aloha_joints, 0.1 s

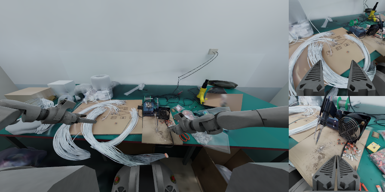R joints 52 -80 -162 -130 82 -14 -19, 334 -193 26, 54 34 -77, 53 -85 0, 1. L joints 96 54 -43 -119 -25 59 -57, 333 419 144, 61 -36 -71, -50 -87 0, 119. Base. Camera -129 24 586, 88 -2 -47, -2 -100 1
[1.676, 0.934, -0.752, -2.071, -0.435, 1.033, -0.990, 0.99, 0.904, -1.405, -2.829, -2.275, 1.438, -0.243, -0.333, 0.01, 0.000, 0.000, 0.000]

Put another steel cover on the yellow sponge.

[1.676, 0.934, -0.752, -2.071, -0.435, 1.033, -0.990, 0.99, 0.911, -1.405, -2.829, -2.286, 1.446, -0.252, -0.340, 0.00, 0.000, 0.000, 0.001]
